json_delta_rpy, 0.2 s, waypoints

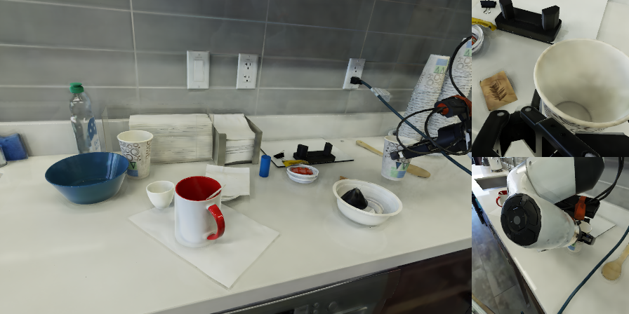R 446 -323 101, 79 -3 -61, -4 -100 0, 77. Camera 217 506 395, 67 -60 -44, -64 -77 8

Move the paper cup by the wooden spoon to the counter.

{"arm": {"position": {"x": -1.1, "y": 0.4, "z": -21.0}, "rotation": {"roll": 0.1, "pitch": 0.5, "yaw": 0.0}, "grip": 0.93}}
